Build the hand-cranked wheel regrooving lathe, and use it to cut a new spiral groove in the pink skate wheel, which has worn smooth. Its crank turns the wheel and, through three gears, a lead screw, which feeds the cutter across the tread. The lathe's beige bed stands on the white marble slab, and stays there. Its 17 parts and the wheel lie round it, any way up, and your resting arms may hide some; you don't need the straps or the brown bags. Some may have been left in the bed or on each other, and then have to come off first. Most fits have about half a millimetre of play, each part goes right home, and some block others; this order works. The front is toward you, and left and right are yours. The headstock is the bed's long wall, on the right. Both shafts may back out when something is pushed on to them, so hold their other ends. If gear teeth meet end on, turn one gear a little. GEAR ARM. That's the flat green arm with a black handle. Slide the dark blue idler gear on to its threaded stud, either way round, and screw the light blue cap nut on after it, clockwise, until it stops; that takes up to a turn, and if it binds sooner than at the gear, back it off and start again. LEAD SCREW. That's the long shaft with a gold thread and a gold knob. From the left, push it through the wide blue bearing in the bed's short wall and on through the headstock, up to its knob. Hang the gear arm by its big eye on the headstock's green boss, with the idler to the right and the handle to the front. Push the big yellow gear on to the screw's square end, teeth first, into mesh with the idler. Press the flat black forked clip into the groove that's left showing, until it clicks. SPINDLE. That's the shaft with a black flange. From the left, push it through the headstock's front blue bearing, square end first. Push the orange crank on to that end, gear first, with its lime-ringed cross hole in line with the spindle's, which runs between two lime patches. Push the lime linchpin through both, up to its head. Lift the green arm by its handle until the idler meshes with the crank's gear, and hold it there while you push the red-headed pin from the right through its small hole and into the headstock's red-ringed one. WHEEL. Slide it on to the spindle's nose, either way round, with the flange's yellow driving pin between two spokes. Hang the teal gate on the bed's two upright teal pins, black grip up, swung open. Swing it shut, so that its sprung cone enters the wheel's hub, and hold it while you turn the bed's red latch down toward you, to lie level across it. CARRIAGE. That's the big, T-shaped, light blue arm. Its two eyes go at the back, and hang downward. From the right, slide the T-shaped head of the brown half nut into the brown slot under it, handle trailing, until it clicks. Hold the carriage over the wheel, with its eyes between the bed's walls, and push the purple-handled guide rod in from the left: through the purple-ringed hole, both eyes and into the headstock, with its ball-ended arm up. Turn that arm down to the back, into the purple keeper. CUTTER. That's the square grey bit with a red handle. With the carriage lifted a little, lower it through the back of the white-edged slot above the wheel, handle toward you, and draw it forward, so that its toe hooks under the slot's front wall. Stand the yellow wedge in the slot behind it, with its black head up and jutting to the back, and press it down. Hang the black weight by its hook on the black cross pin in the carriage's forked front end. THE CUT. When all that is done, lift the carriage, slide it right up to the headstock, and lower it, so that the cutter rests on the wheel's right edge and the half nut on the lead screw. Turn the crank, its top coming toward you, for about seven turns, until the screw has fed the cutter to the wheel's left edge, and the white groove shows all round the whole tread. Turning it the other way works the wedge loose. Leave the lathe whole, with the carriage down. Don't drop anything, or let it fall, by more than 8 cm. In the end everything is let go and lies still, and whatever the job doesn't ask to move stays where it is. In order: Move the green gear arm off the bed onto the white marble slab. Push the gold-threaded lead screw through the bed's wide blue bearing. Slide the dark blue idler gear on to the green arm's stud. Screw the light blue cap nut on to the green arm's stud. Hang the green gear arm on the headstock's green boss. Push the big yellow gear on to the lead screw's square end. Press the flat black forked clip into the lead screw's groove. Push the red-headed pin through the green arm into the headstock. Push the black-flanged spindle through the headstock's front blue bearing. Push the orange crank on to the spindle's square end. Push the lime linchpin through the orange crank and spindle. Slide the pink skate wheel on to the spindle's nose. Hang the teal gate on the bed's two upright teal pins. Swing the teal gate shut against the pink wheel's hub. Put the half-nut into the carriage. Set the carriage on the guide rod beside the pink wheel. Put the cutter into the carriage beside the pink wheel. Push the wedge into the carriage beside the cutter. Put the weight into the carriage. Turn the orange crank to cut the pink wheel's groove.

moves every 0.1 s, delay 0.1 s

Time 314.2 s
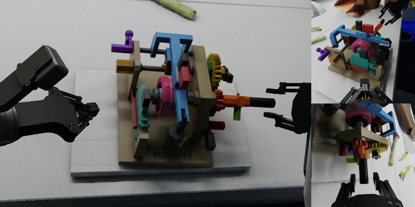C555 R584653362431555547496433574037e680583278 L509650347582534546549500413000e425585253

R506494496
R502497499
hold
hold
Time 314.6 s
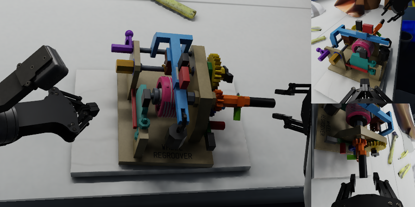C555 R586651361431555547496433574037e680582274 L509650347582534546549500413000e425585253

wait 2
R493505504498500498500
R487511507496501497500
R485511509497500498500
R488510508
R494507505500500500463
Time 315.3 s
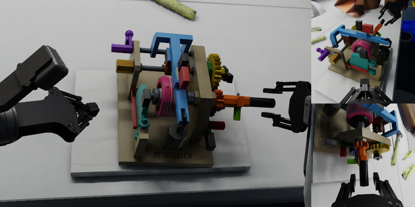C555 R582654363433559545495435576037e679584280 L509650347582534546549500413000e425585253

R498505500499501500463
R501503499499501500476
R501502500500500500482
R501502500500500500482
